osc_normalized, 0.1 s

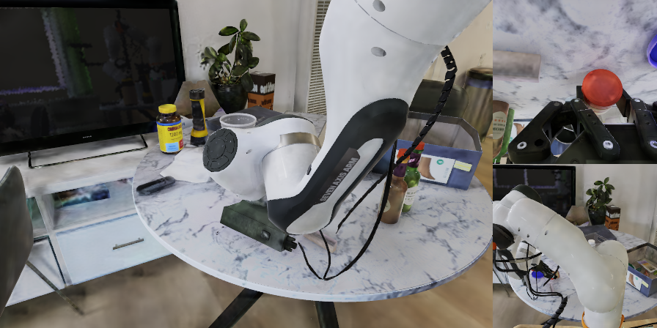R 558 127 28, 18 -68 -71, 97 25 0, 44. Camera 152 596 460, 69 -56 -46, -63 -77 1

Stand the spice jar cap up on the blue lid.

[0.018, 0.017, 0.094, 0.006, -0.002, 0.001, 0.90]
